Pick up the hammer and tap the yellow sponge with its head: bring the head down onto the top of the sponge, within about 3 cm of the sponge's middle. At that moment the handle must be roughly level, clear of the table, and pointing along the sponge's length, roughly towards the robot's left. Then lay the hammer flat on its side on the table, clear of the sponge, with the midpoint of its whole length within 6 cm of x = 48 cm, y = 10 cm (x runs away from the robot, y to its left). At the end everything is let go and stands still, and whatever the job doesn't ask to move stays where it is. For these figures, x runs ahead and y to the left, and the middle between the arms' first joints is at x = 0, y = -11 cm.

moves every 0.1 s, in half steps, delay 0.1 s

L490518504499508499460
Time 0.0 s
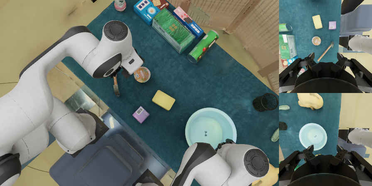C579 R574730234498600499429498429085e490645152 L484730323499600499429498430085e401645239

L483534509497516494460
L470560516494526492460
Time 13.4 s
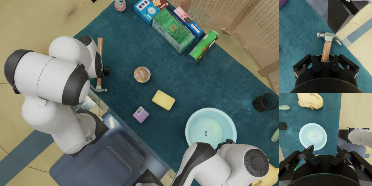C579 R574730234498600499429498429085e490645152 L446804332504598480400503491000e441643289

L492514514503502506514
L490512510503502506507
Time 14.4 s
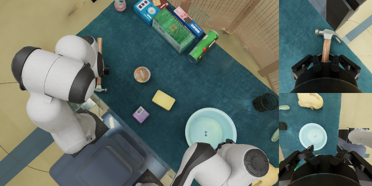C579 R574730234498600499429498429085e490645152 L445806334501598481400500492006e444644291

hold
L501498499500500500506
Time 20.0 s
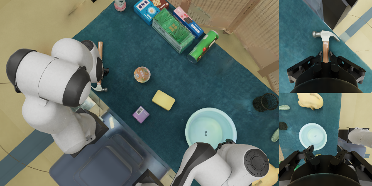C579 R574730234498600499429498429085e490645152 L445804333500599488400500500027e442643288

hold
hold
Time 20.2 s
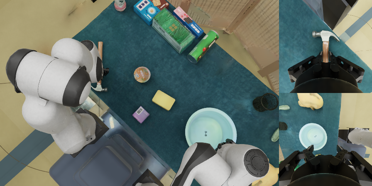C579 R574730234498600499429498429085e490645152 L444804334500599488400500500023e442643288

hold
hold
hold
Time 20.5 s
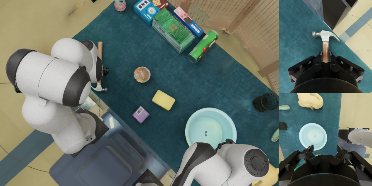C579 R574730234498600499429498429085e490645152 L444804334500599488400500500023e442643289

hold
hold
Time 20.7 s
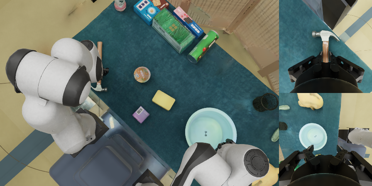C579 R574730234498600499429498429085e490645152 L444804334500599488400500500023e441643289

L503498500
L503498500500498500477
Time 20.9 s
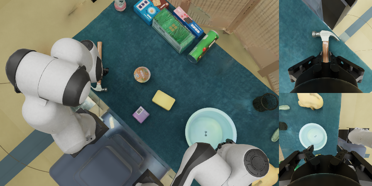C579 R574730234498600499429498429085e490645152 L444804334500599488400500501023e441643289

L504498501500498500477
L506498500500498500479
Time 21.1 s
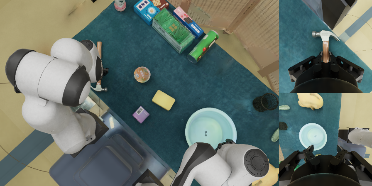C579 R574730234498600499429498429085e490645152 L444804334500599488400500500020e441643288

L506500500500500500480
L506500500500500500480
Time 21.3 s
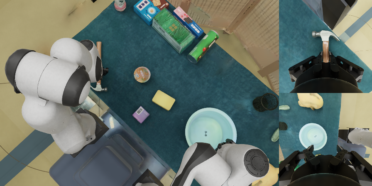C579 R574730234498600499429498429085e490645152 L444804334500599488400500500020e441643288

L503500500500500500480
hold
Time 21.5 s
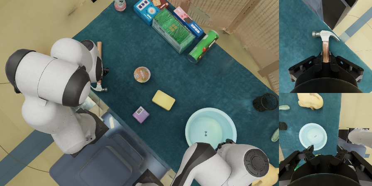C579 R574730234498600499429498429085e490645152 L444804334500599488400500500020e441643288

hold
hold
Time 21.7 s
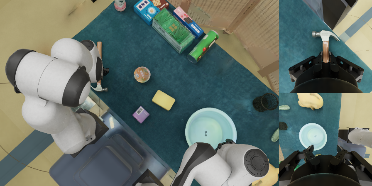C579 R574730234498600499429498429085e490645152 L444804334500599488400500500020e441643288

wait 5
L506484503
L511468506
L523442508497490503490
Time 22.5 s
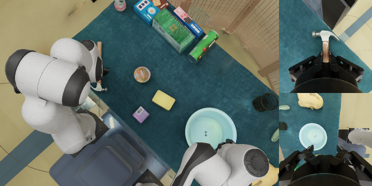C579 R574730234498600499429498429085e490645152 L444803334497599488400497501020e439642287

L535420510494480506490
L548400508492468511490
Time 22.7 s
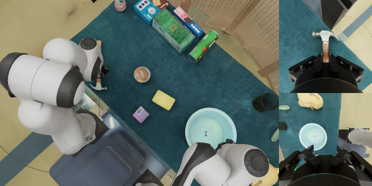C579 R574730234498600499429498429085e490645152 L445799334494599486400494497020e433640285

L555386512489462514490
L565386511490460518490
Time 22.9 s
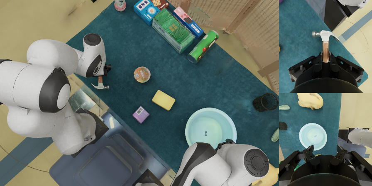C579 R574730234498600499429498429085e490645152 L449792334491598482401489488020e425639280

L567394506489460523490
L572416495489462526490
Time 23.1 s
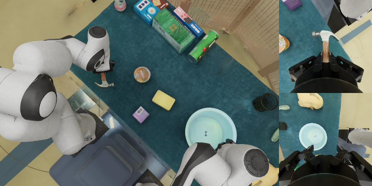C579 R574730234498600499429498429085e490645152 L454783334489597477404484477020e420638277

L575436486488464527490
L568460482489472520490
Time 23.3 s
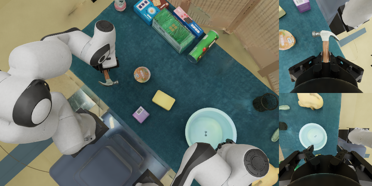C579 R574730234498600499429498429085e490645152 L458777334484595474408476468020e419638275

L576476474486472520490
L580490467485470521490
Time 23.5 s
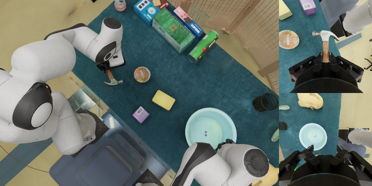C579 R574730234498600499429498429085e490645152 L463773332482594471412472462020e420638275

L572500472486474520490
L579508471485474521490
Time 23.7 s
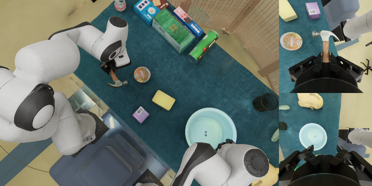C579 R574730234498600499429498429085e490645152 L468771329481592466416467456020e423638276

L586514467485470524490
L576514471485474521490
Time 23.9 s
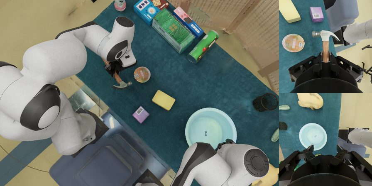C579 R574730234498600499429498429085e490645152 L473771326479590462422462451020e427638277

L582516468485474524490
L589516464483470523490
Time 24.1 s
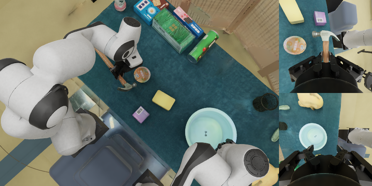C579 R574730234498600499429498429085e490645152 L478771323477588458427456447020e433639278

L580516469486474520490
L586516467485474521490
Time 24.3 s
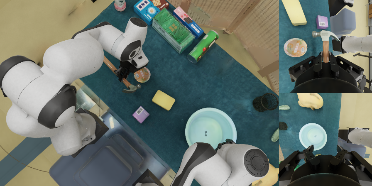C579 R574730234498600499429498429085e490645152 L483771320476585454434451443020e438640279

L590516462483470523490
L582516465485474519490
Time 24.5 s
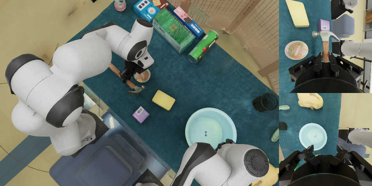C579 R574730234498600499429498429085e490645152 L488771317475583450441446440020e443641280

L586520464483472520490
L593524459482470521490
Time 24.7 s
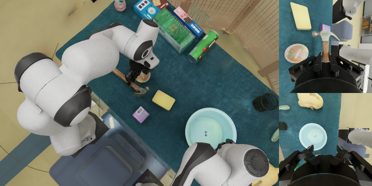C579 R574730234498600499429498429085e490645152 L492771315474580446448442438020e447642281

L583524464483472517490
L584534465485476516490
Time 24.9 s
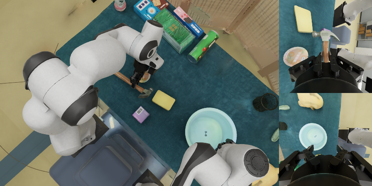C579 R574730234498600499429498429085e490645152 L498771312475577442456437436020e451644282

L582538468487480513490
L577540467487482513490
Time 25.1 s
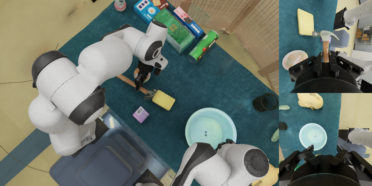C579 R574730234498600499429498429085e490645152 L502772310475575439462434435020e456645283

L570538471487486510490
L561538475489490506490
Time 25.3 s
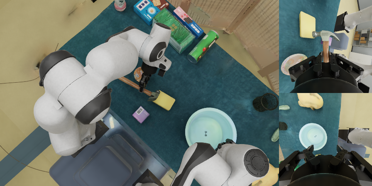C579 R574730234498600499429498429085e490645152 L506774308475573437467432434020e459647283

L552538481492494503490
L544536484492494500490
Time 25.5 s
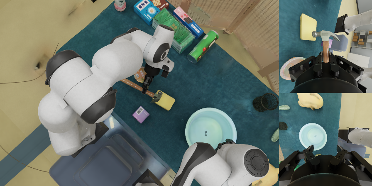C579 R574730234498600499429498429085e490645152 L508776307475573436469431434020e462649284

L539534485493496499490
L537532485493496499490
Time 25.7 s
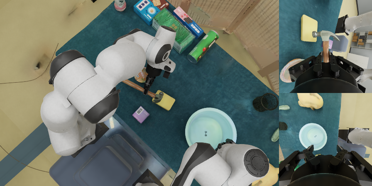C579 R574730234498600499429498429085e490645152 L510777306475572436470431435020e464650284

L537532485494496497490
L538534484494496497490
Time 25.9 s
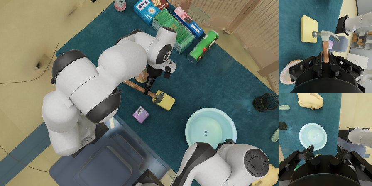C579 R574730234498600499429498429085e490645152 L510778306475572435470431435020e465650284

L537534485494496497490
L534532488494498497490
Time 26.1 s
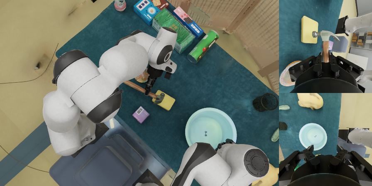C579 R574730234498600499429498429085e490645152 L511778305475572435470430435020e465651285

L531530491496498496490
L528526491496498496490
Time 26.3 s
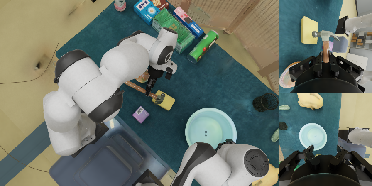C579 R574730234498600499429498429085e490645152 L512779305474571435470430435020e466651285

L528524491496496496490
L527524490496496496490
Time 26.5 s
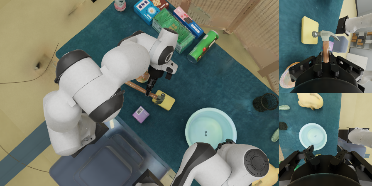C579 R574730234498600499429498429085e490645152 L512779305474571435470430435020e466651285

L527524490496496496490
L521522493
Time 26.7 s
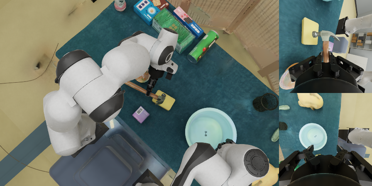C579 R574730234498600499429498429085e490645152 L513780304476571434471430435020e467652285

L514518497
L507510501
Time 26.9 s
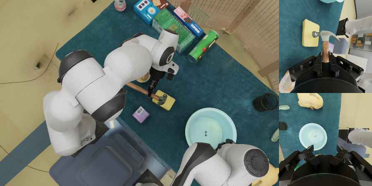C579 R574730234498600499429498429085e490645152 L515782304476571433471429435020e469653285

L503502503
L500496503
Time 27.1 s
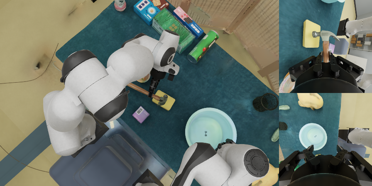C579 R574730234498600499429498429085e490645152 L515783304476571433471429435020e470654286

L499494501
L496494501
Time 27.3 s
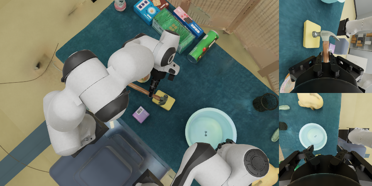C579 R574730234498600499429498429085e490645152 L516783304476571433470429436020e470654286

L494494500
L494494500
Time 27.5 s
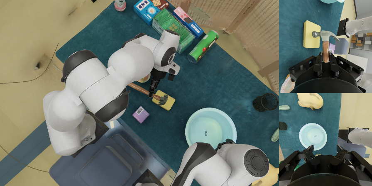C579 R574730234498600499429498429085e490645152 L516783304476571433470429436020e470654286

L496500501
L496506501500502500490
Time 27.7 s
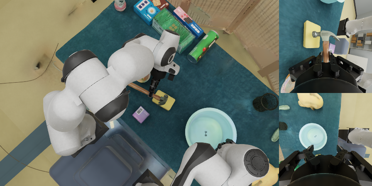C579 R574730234498600499429498429085e490645152 L516783304476571433470429436020e470654286

L496510501
L496516501500504500490
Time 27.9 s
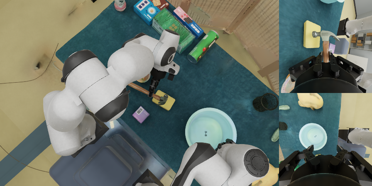C579 R574730234498600499429498429085e490645152 L516783304476571433469429436020e470654286

L497522503
L497524503
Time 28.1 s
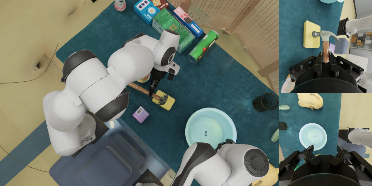C579 R574730234498600499429498429085e490645152 L516783304476571434468430436020e470654286

L497528503500504503490
L500530503
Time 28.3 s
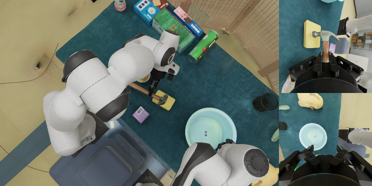C579 R574730234498600499429498429085e490645152 L515784304476571434468430437020e471655286

L500528503
L503530503
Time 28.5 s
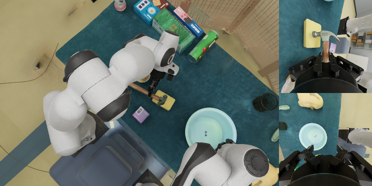C579 R574730234498600499429498429085e490645152 L515786305475571434468429437020e472655286

L506530503
L507528501
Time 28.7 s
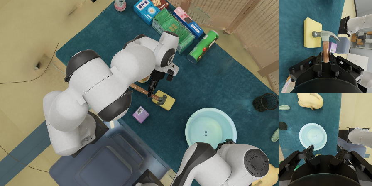C579 R574730234498600499429498429085e490645152 L514787305475571434468429437020e472656286

L507528501
L506530503
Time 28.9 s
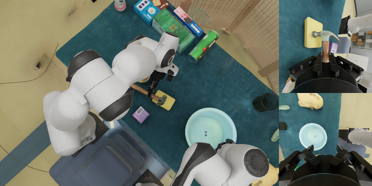C579 R574730234498600499429498429085e490645152 L515788305475571434468429437020e473657287

L506528503
L504524501
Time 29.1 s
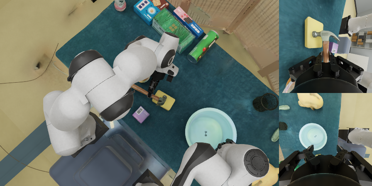C579 R574730234498600499429498429085e490645152 L515789305474571434468429437020e474657287

L504518501
L504516501
